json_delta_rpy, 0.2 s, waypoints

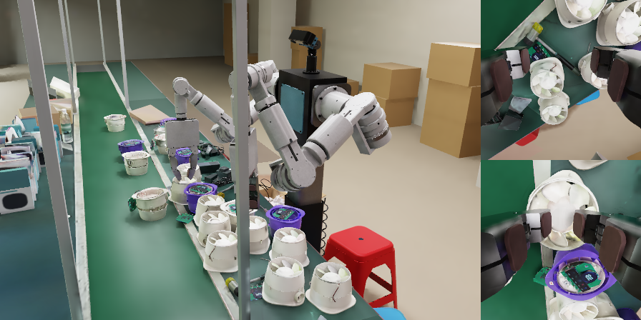R 493 -298 109, 1 8 -100, -100 3 -1, 43. L 440 432 251, -9 -4 -100, -63 -77 9, 102. Camera 901 1618 908, -32 -88 -34, -94 34 0

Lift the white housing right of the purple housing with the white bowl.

{"right": {"position": {"x": 0.0, "y": 0.0, "z": -2.1}, "rotation": {"roll": 0.1, "pitch": 0.0, "yaw": -0.1}, "grip": 0.40}, "left": {"position": {"x": -0.1, "y": 0.0, "z": -0.1}}}
